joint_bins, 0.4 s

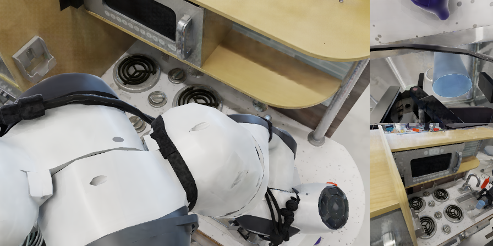R joints -29 67 0 -88 35 141 -142, 546 -240 -13, 4 38 -93, -99 13 1, 74. Camera 222 -305 911, 41 30 -86, 59 -81 0

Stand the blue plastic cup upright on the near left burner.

128 128 128 128 128 128 128 214
